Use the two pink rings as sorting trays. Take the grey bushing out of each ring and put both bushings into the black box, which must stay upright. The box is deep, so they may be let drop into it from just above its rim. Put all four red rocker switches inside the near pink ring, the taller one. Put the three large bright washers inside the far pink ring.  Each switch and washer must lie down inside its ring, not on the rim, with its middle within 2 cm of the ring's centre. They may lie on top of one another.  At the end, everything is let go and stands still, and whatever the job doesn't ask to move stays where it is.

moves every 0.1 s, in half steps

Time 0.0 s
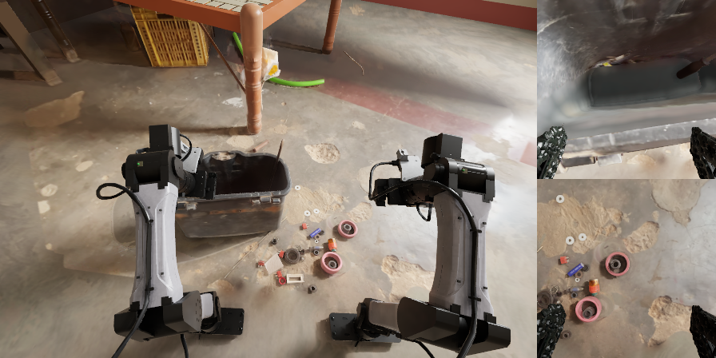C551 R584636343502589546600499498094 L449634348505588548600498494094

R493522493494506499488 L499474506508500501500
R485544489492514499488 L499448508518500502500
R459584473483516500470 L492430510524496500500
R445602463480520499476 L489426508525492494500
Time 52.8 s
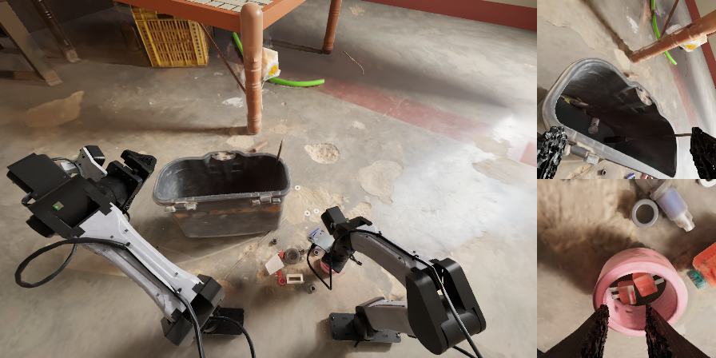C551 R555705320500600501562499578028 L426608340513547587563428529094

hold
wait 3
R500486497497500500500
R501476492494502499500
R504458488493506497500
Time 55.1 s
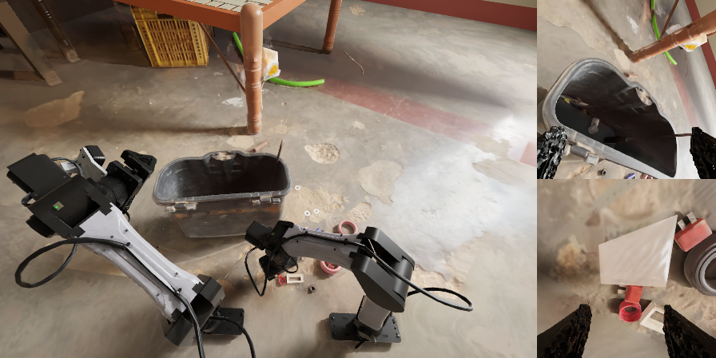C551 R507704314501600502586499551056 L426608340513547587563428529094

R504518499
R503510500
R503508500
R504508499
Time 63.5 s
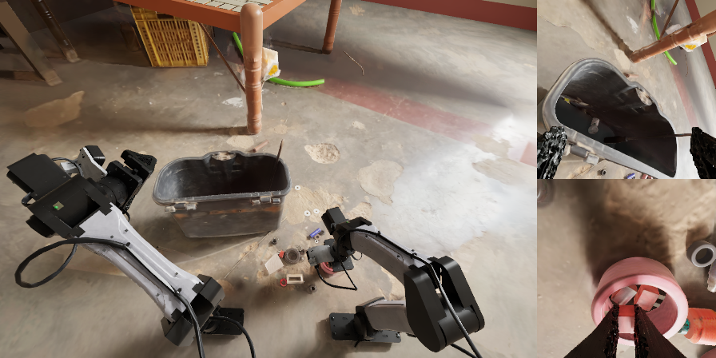C551 R556706320499600501484499599015 L426608340513547587563428529094

R499500498500502500506
hold
hold
hold
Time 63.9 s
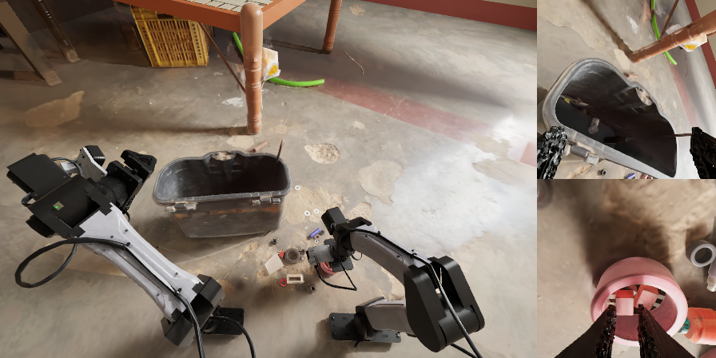C551 R556706320499600501485499599019 L426608340513547587563428529094

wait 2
R503488493496500498500
R505476487492500496500
R509452484491502494500
R510430486493504493500
R484402501503504490510
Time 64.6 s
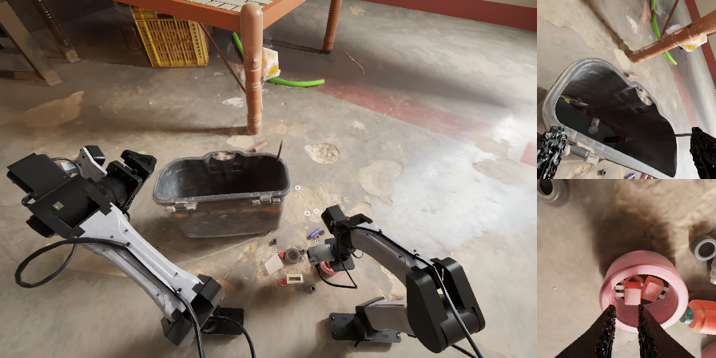C551 R556701319502600498486502599021 L426608340513547587563428529094

R459386511514502488510
R401410518524494486529
R361440522531488485523
R341476516529482485512
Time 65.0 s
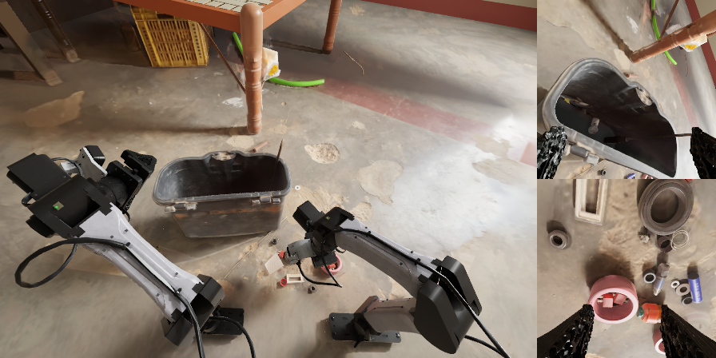C551 R536690321506599511473491596052 L426608340513547587563428529094

R338494523529482485500
R364514546526486492500
R384530564524488500500
R424548576518494505500
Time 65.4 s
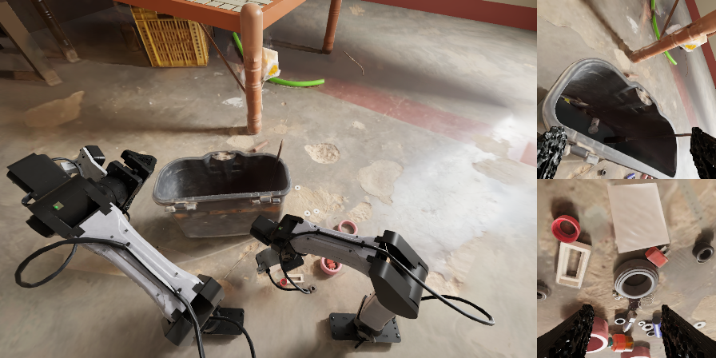C551 R517696323512598518460488591052 L426608340513547587563428529094

R445558578516496506500
R465548559511498505500
R483540541507500503500
R491518529
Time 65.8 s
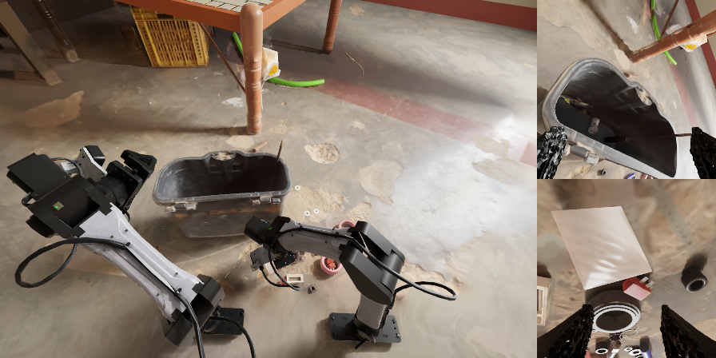C551 R512705328512597520461486591052 L426608340513547587563428529094

R494508523
R498504518
R501502516
R501502516
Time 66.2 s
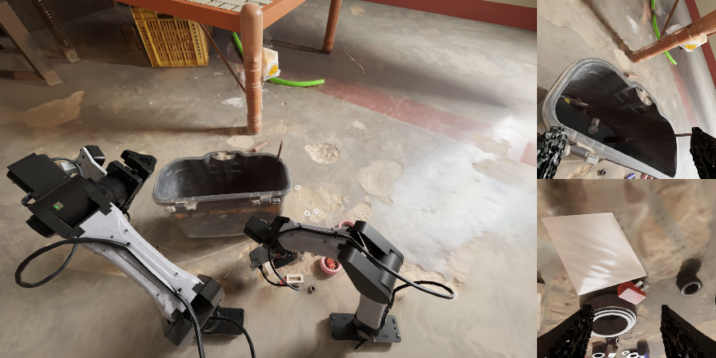C551 R512705329511597521461485591052 L426608340513547587563428529094

R503504515
R502502513
R500500510
R497498507
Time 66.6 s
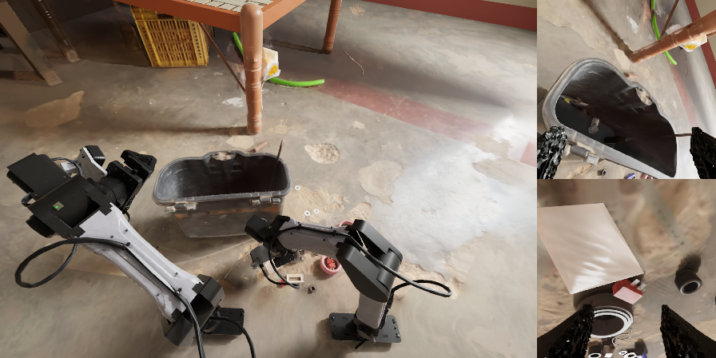C551 R512706330512597522460485591052 L426608340513547587563428529094

R496498505
R497498502
R497496502
R497496502
R497496502
R497496502
R497496502
R497496502
R497498502
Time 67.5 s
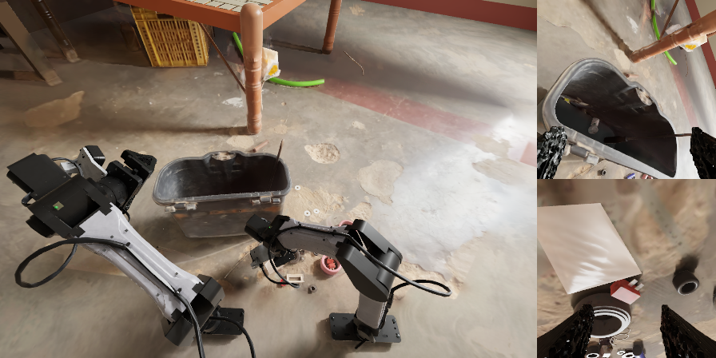C551 R512706331512597522460484590052 L426608340513547587563428529094

R498498501
hold
hold
R500510500500498500491
R500518500500498500491
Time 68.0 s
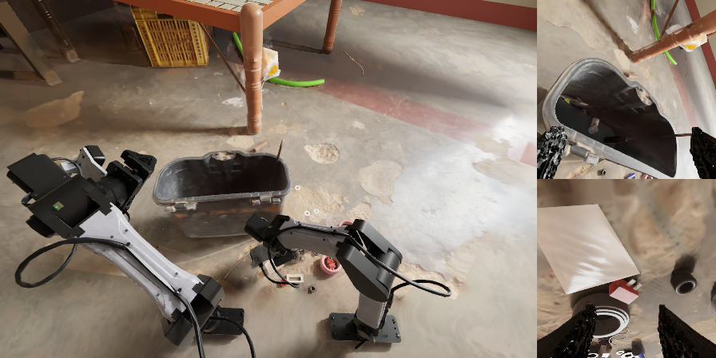C551 R512706331512597522460484590046 L426608340513547587563428529094

R500526500499498498495
R503530498
R504532495
R507532493
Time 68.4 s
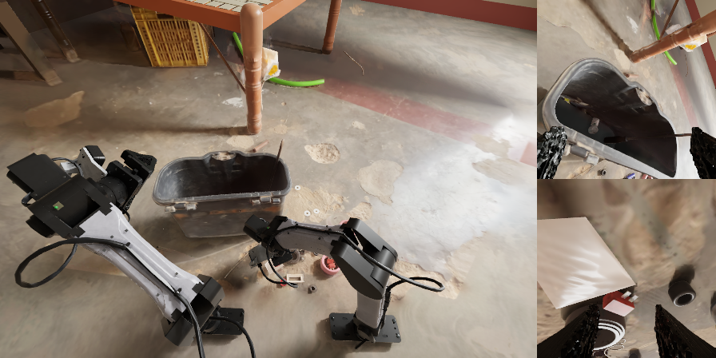C551 R511708332511597523460483590044 L426608340513547587563428529094

R509526491
R512522489
R514520488
R515518487
R517518486
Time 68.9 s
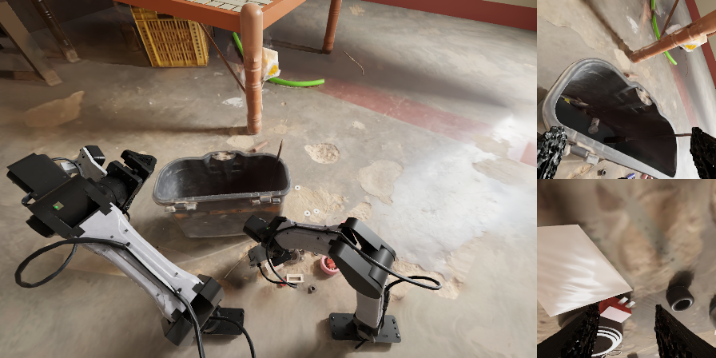C551 R510709332510597523460483590044 L426608340513547587563428529094

R517518486497498495500
R514516488
R509508491
R502504496500500500465
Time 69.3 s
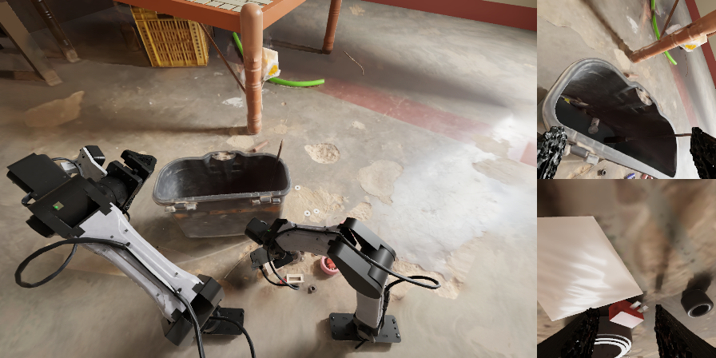C551 R512711331512597522459484590035 L426608340513547587563428529094

R499500498500500500465
R499500498500500500483
R500500500500500500484
R500500500500500500484
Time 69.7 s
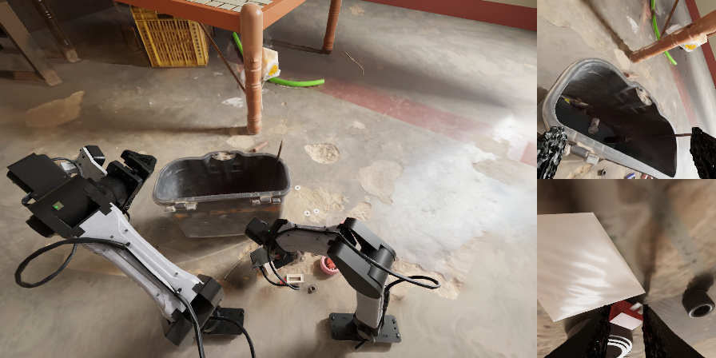C551 R512711331512597522459484590026 L426608340513547587563428529094

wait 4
R507486495498500497490
R511470492494502492490
R519440482494502492490
R522408472494504492490
R530382452496508498490
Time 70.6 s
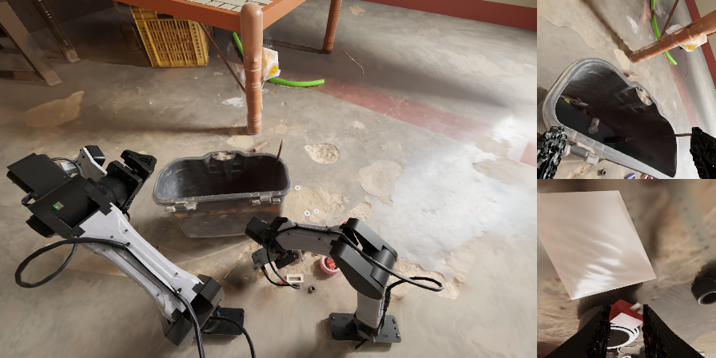C551 R515707329516597519459489591026 L426608340513547587563428529094

R536362433500514503490
R552382424496546505490
R566412424492576506490
R590448430485606503490
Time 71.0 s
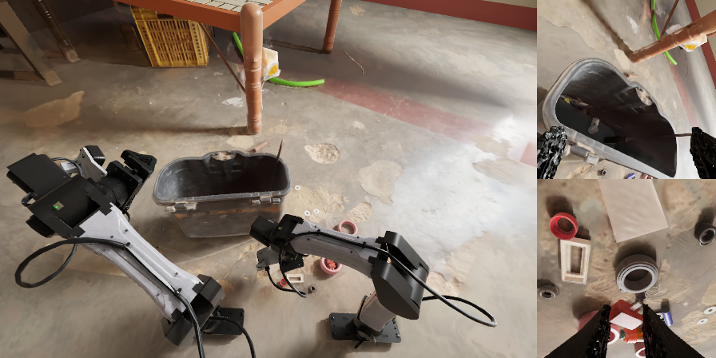C551 R520692321516597518477486596026 L426608340513547587563428529094

R605466427481620504490
R618476432478626503490
R617480433475624503490
R608482459479606505490
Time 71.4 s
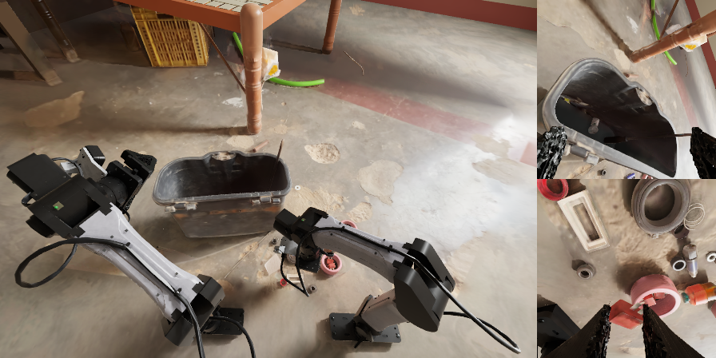C551 R537691316519598500535493593026 L426608340513547587563428529094

R601486480485588506490
R590498535493554505490
R577510575499524506490
R547540570501508504490
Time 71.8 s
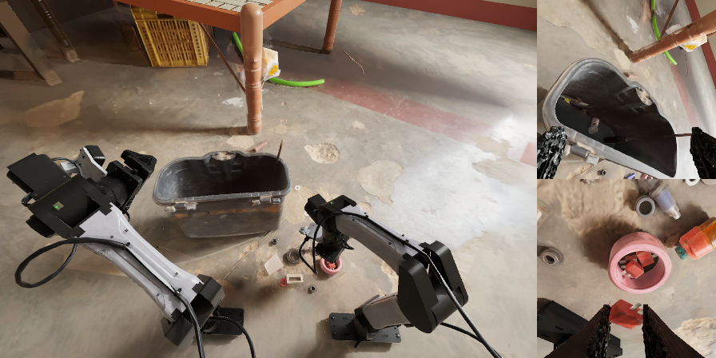C551 R553693321516598490564497577026 L426608340513547587563428529094

R517564559505502507490
R498558528503498505490
R502550499497500502490
R501528494
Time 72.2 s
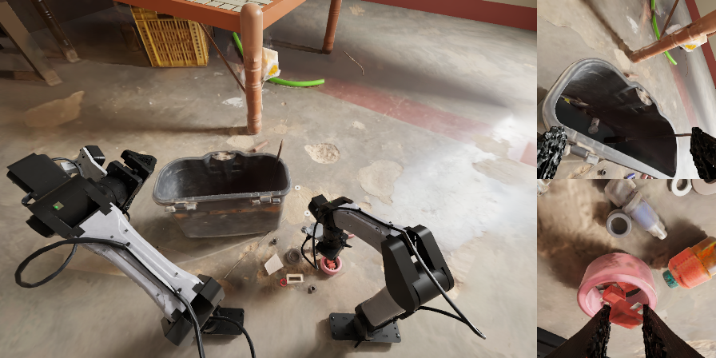C551 R554702325516598488564498577026 L426608340513547587563428529094

R499512498
hold
hold
hold
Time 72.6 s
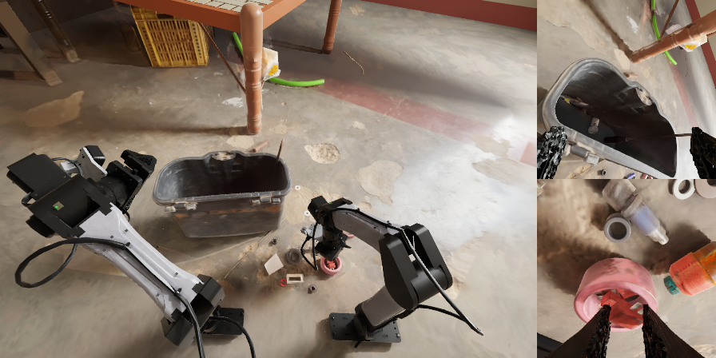C551 R554703325516598489564498577026 L426608340513547587563428529094

R499498496
R499498496
R499498496
R499498496
R499498496
R499498496
R499498496
R499498496
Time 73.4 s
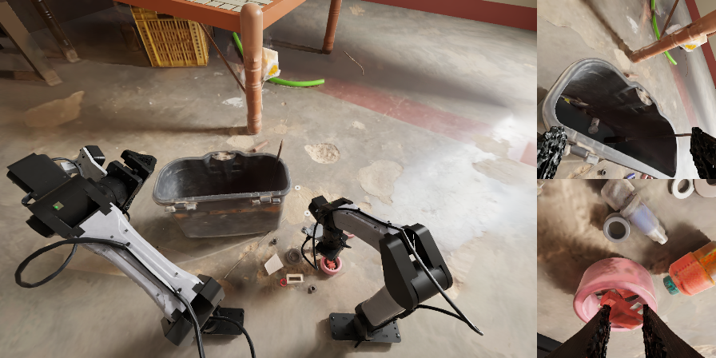C551 R554703325516598489565499576026 L426608340513547587563428529094

R499498496
hold
hold
hold
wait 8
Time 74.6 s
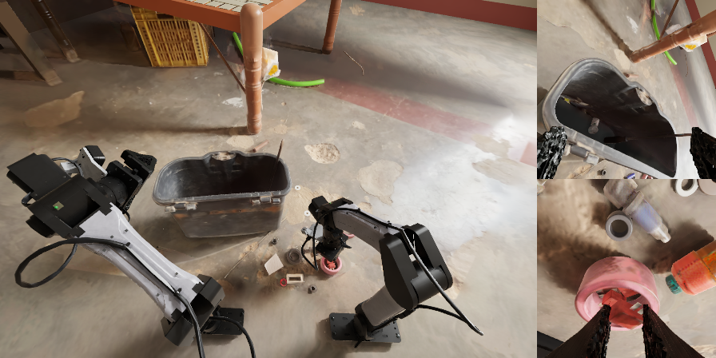C551 R555703325516598488565499576026 L426608340513547587563428529094

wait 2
R499506498
R499512496
R499512498
R496508505
R494504512
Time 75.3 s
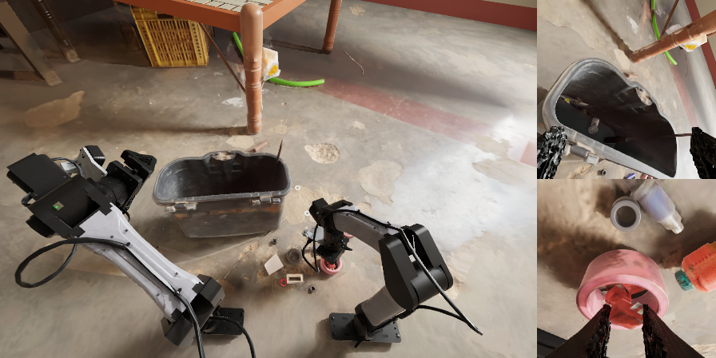C551 R555704323516598486565500576026 L426608340513547587563428529094

R495504513
R495504513
R495504513
R495504513
R496504512
R497502510
R496502505
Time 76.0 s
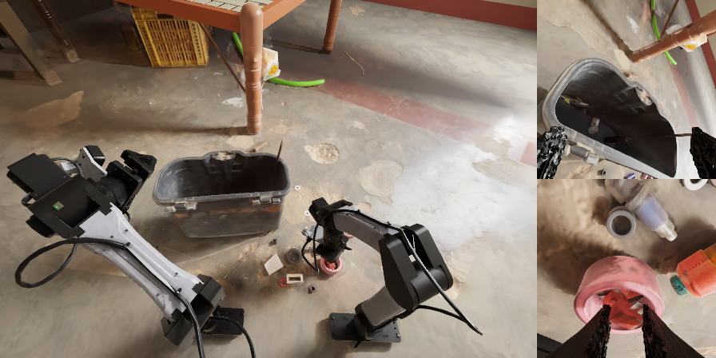C551 R555705324516598488565499576026 L426608340513547587563428529094

hold
hold
hold
hold
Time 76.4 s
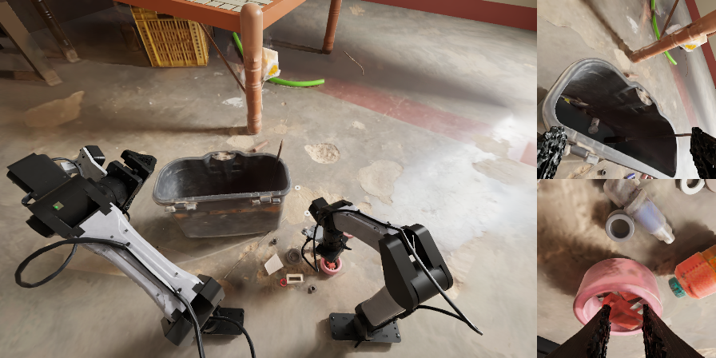C551 R555705324515598488565499576026 L426608340513547587563428529094

R502500499499500498514
R502500499499500498506
hold
hold
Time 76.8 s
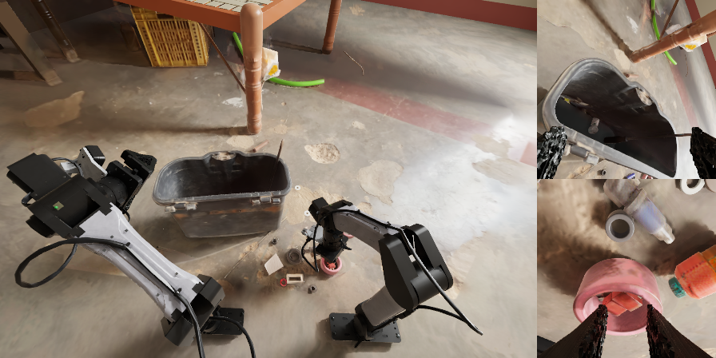C551 R555705324515598488565499576032 L426608340513547587563428529094

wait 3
R504488495496500498500
R505474489492498496500
R506454488490496497500
R506432491492494499500
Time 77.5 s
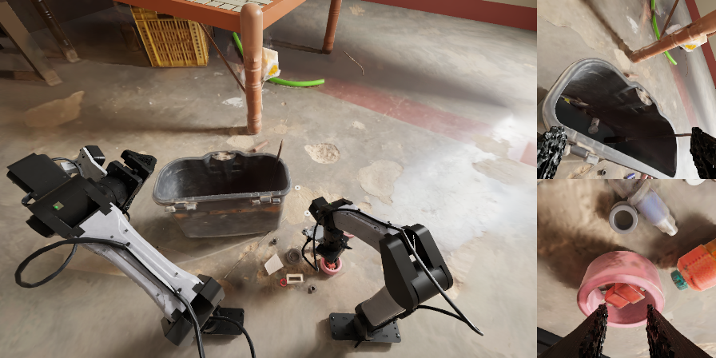C551 R555702324516598486565500576032 L426608340513547587563428529094

R497412524498484504505
R491396550501476509505
R483418605508466514516
R481450640509460516513
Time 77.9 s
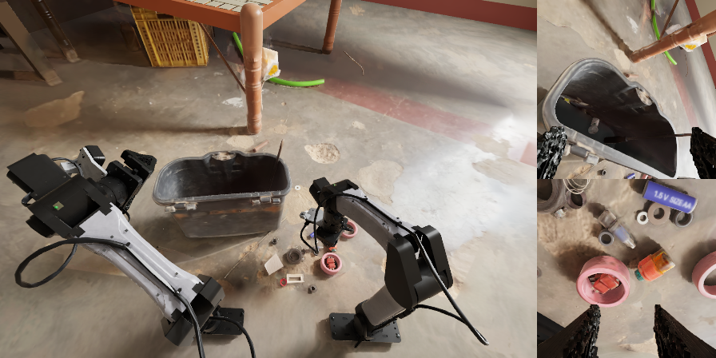C551 R552689337512599495558497582045 L426608340513547587563428529094

R482488652501458516511
R480502653499456516505
R473506656505458518500
R467510655511462519500
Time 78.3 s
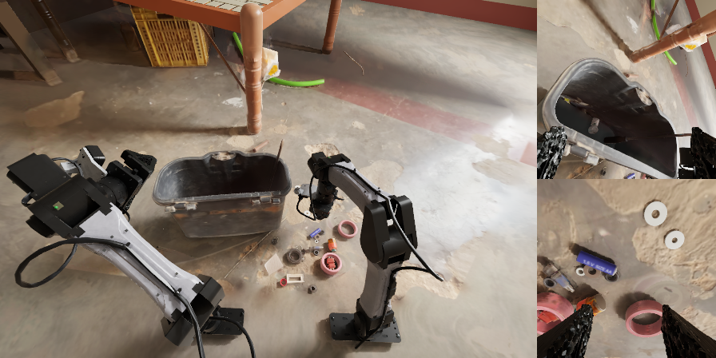C551 R548690364505600500544498590053 L426608340513547587563428529094

R460538614509472516500
R456562580508484511500
R453580540505488507500
R449584528507490507500
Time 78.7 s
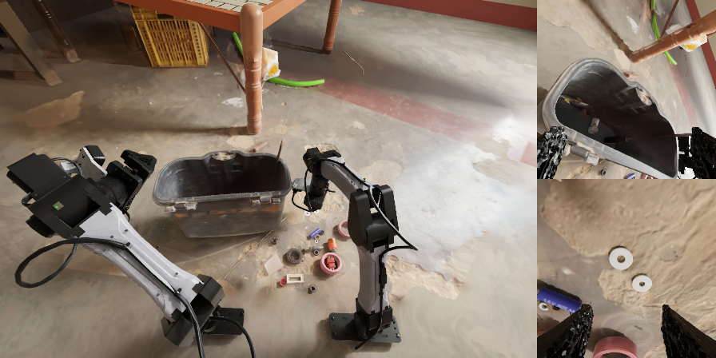C551 R544698375502600502538498592053 L426608340513547587563428529094

R458576510503490505500
R474570494497492502500
R487548499497494502500
R492532506
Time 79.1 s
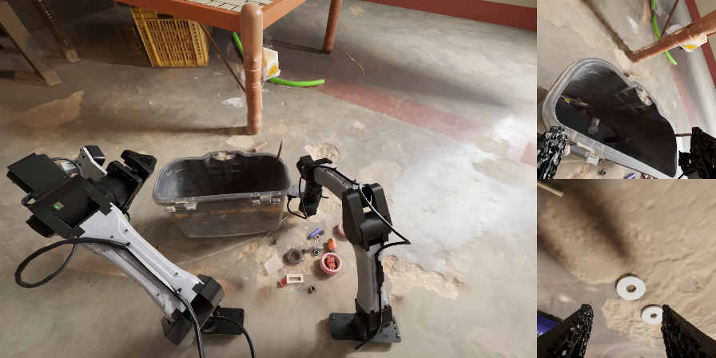C551 R541706373502600501535499594053 L426608340513547587563428529094

R493520507
R492518506
R493518505
R493518505
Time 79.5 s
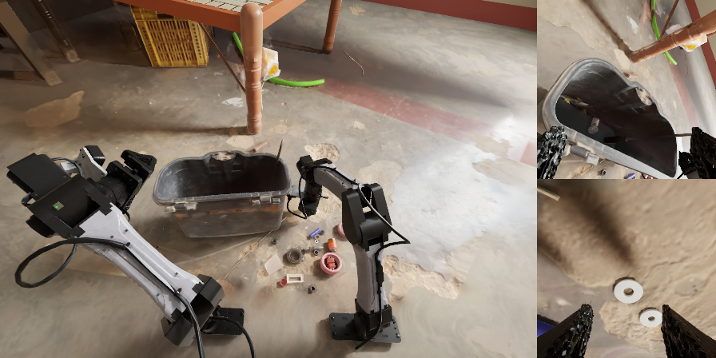C551 R540707374501600501535498594053 L426608340513547587563428529094

R494516502
R496512501
R497504500
hold
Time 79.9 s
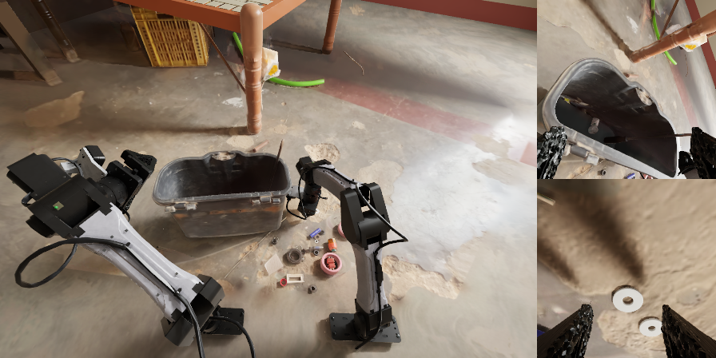C551 R540708374500600501534499594053 L426608340513547587563428529094

hold
hold
hold
R500508500500500500489
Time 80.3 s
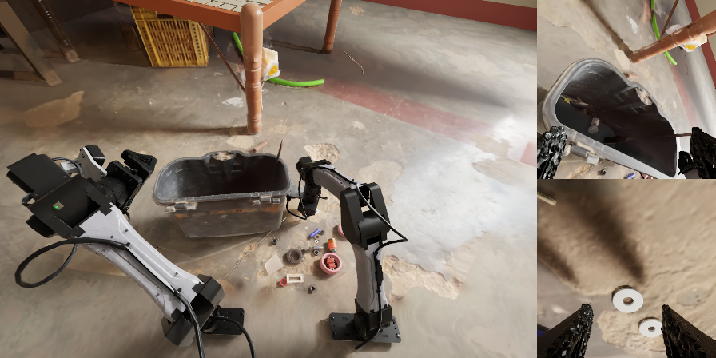C551 R540708374500600501534499594051 L426608340513547587563428529094

R500514500500500500489
R500518500500502500494
R498520501
R500520503
